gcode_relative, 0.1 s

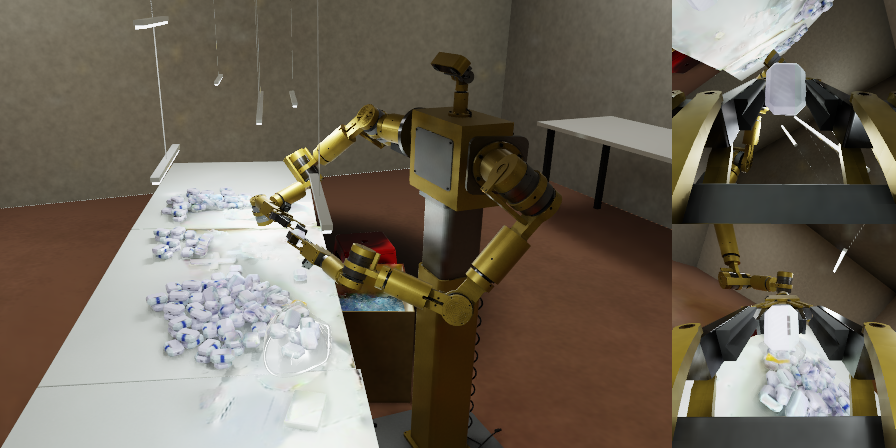R 452 -88 192, -8 100 5, 85 4 52, 56. L 457 -46 175, 8 -100 -4, 85 4 53, 42. Camera 939 1613 851, -32 -88 -34, -94 34 0

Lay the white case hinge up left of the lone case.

T1 G91 G1 X1.2 Y-0.5 Z-2.6 A0.0 B0.0 C0.0 S57.7
T2 G91 G1 X0.0 Y0.0 Z0.0 A0.0 B0.0 C0.0 S0.0
